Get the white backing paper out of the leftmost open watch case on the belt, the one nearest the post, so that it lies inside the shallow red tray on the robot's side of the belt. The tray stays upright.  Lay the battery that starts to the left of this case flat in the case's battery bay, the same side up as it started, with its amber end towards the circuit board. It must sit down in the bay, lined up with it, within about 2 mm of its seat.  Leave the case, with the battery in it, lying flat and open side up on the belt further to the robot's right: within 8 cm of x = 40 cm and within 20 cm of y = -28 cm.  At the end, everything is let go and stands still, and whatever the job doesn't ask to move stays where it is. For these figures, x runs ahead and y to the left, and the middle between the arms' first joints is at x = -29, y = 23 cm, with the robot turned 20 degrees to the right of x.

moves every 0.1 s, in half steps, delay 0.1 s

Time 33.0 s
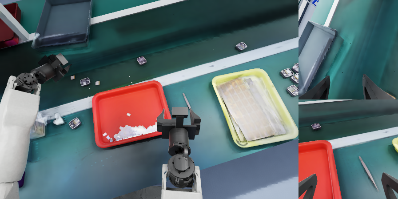C564 R514637306504538592600498496089e501622147 L394643374524544587559564451044e388631219

L492472527509458455500e512500501
L487482519505458456500e514500501
L483496511501456458500e514500501
L480514503493456460500e514500501
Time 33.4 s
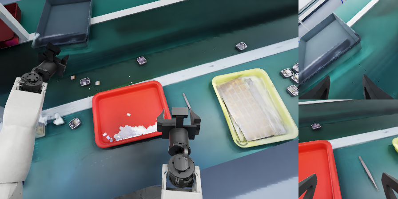C564 R514637306504538592600498496089e501622147 L391639378510534593586545474044e390631219

L482528495487458461500e512500501
L485538487484460465500e512500501
L491544479478464469500e512500501
L500550474474468474500e512500501
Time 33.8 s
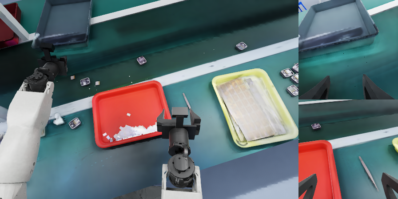C564 R514637306504538592600498496089e501622147 L386645376491543590598519501044e392631219

L506550470474472476500e512500501
L514548469475478480500e512500501
L516544467477484483500e510500501
L518538471479488487500e508500501
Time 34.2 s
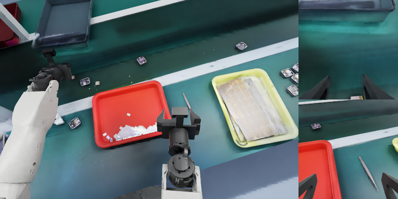C564 R514637306504538592600498496089e501622147 L387657369483562577598503519044e394631219

L514530475481490491500e506500502
L513522481486494493500e504500502
L509510491494498496500e502500502
L504502498e502500502
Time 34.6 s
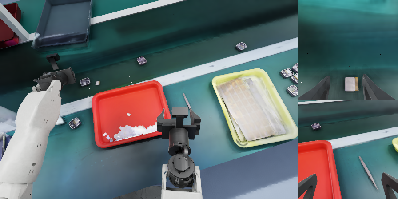C564 R514637306504538592600498496089e501622147 L389662365483570569597500524044e395631219

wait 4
L502504500
L504508498500498500500
L506518498498496500500
L508524497e490500501
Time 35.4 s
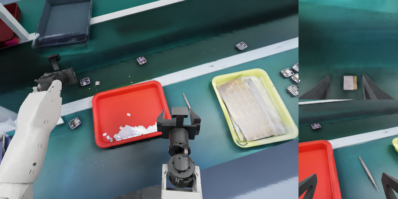C564 R514637306504538592600498496089e501622147 L390663365483570569597500525044e395631219

L506524498e478500499
L500518498
L484512501
L490510501
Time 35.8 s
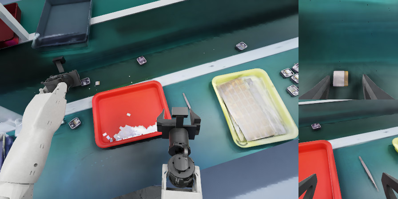C564 R514637306504538592600498496089e501622147 L393667364483571569597499525044e394631219

L494508498500498500467
L494506498500498500467e484500501
L498506498498500500481e484500501
L498506498498502500493
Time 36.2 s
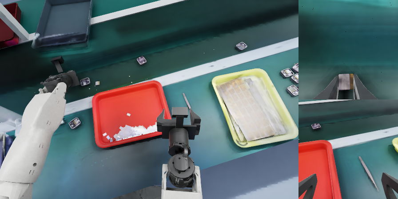C564 R514637306504538592600498496089e501622147 L391667365481570569596499527020e393631219

L496506498498500500493
L498506498498500500493
L500498498
L500492498
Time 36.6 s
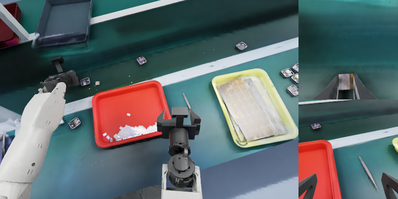C564 R514637306504538592600498496089e501622147 L391667365482570569597499526020e392631219

L500478498
L500462498
L500462500e480500501
L502466504e474498504
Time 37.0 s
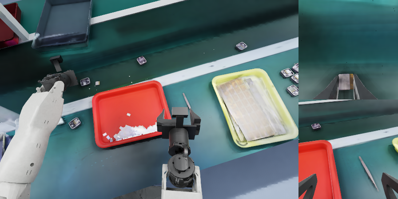C564 R514637306504538592600498496089e501622147 L391664364482572567597500526020e392631219

L500480506
L490486505
L496488506
L500490504
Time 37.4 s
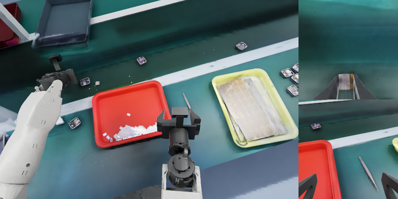C564 R514637306504538592600498496089e501622147 L392663363483572567597499526020e390631219

L500490504
L500490504
L498492504
L498494504
hold
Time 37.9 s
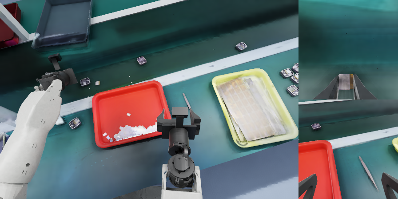C564 R514637306504538592600498496089e501622147 L391662364482571568597500526019e389631219

hold
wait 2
L512498505502506500490
L527496512502512502490
L558492530502526502490
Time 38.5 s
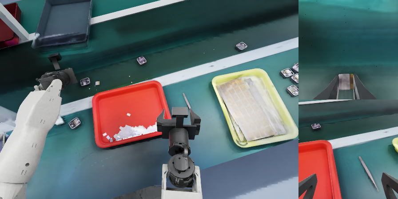C564 R514637306504538592600498496089e501622147 L392661364484571568597500524019e388630220

L579488547504536500490
L588486557504544500490e430476567
L584484559506546502490e425468579
L580482563506548504490
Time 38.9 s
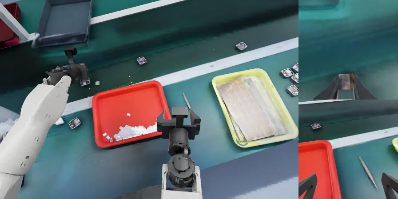C564 R514637306504538592600498496089e501622147 L412660372504569572600498496019e381627229

L574480565506544504490
L578478559506544502490
L589478548504544500490
L592484532502546502490
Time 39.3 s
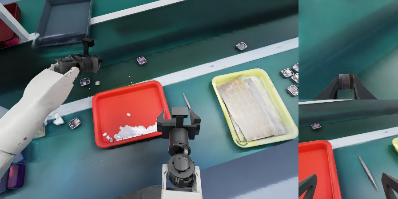C564 R514637306504538592600498496089e501622147 L433657382531567567591499459019e371619247

L592488522500546504490e487450583
L597488512498548504490e495448580
L593488510498550504490
L587486513500546504490
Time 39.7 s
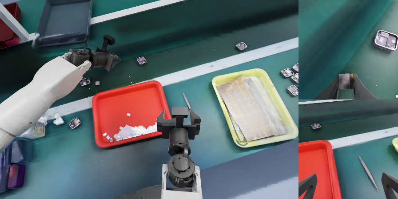C564 R514637306504538592600498496089e501622147 L452658382549569553574499433019e371611259

L581486513500540504490
L577492507500532502490
L572498505500528502490
L554506505500520500490
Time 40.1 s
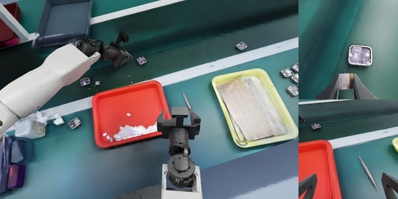C564 R514637306504538592600498496089e501622147 L467657383560570538553501415019e376603271

L538514506498512502490
L524514502498506500490
L514516503
L510512503
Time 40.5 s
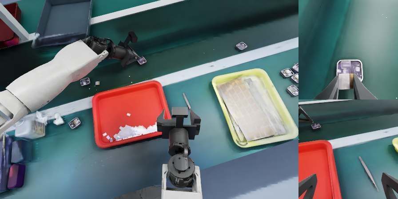C564 R514637306504538592600498496089e501622147 L475659384563571533546500411019e383600276

L506510502
L506506500
L508504497
L506502498
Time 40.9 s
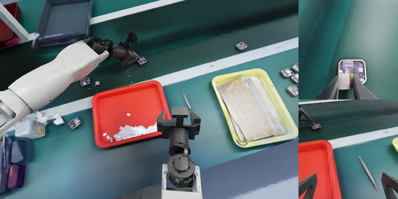C564 R514637306504538592600498496089e501622147 L474660385562571533547500412019e384600276

L504502498
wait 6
L504504502
L508508503500502500490
L510508503
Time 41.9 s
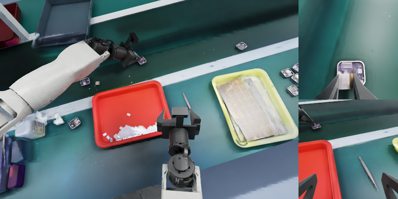C564 R514637306504538592600498496089e501622147 L475661385563571533546500411019e385600276

L512506503500504500490
L506502504
hold
hold
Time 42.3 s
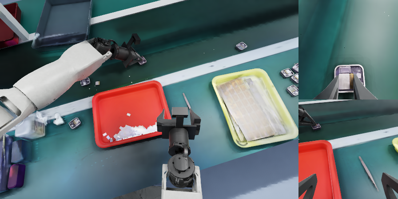C564 R514637306504538592600498496089e501622147 L477662385563571531544500410019e388599277

hold
hold
L500500500500500500527
L500500500500500500527
L500500500500500500519
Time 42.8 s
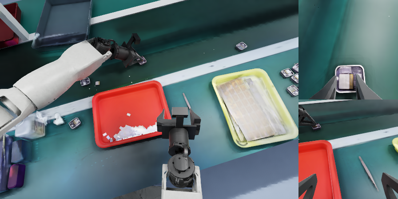C564 R514637306504538592600498496089e501622147 L477662385563571531544500410034e388599277

hold
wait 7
L498494500
L498488498
L475476484502500498500
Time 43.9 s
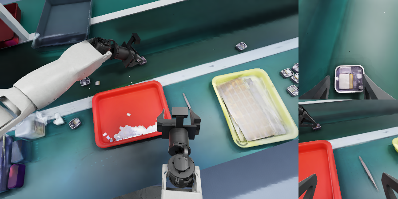C564 R514637306504538592600498496089e501622147 L477662385563571531544500410044e386599277

L452466471502502496500
L424472465504502494507
L411486462502500496507
L428492465500500496507
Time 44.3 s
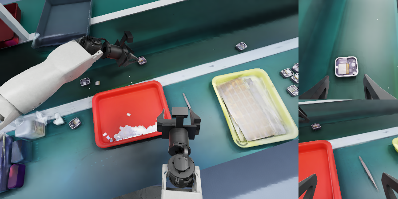C564 R514637306504538592600498496089e501622147 L470654380566568532542501409048e375601273

L448494469500502496500
L473494478
L487492483
L494496492
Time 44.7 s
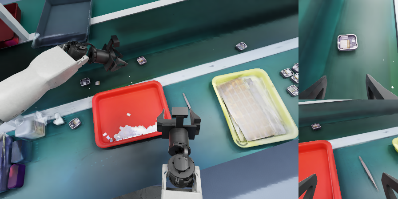C564 R514637306504538592600498496089e501622147 L459653375568567532542501409053e363602268

L498498496
hold
hold
hold
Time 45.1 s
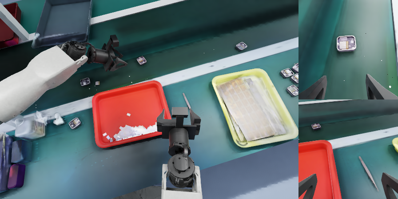C564 R514637306504538592600498496089e501622147 L459652375568566532541501409053e363602268

hold
hold
hold
hold
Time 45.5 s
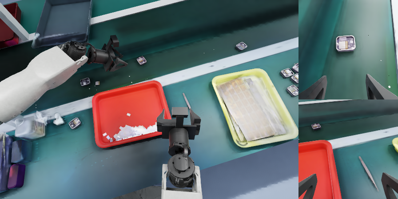C564 R514637306504538592600498496089e501622147 L460653375568566531541501409053e363602267

hold
hold
hold
hold
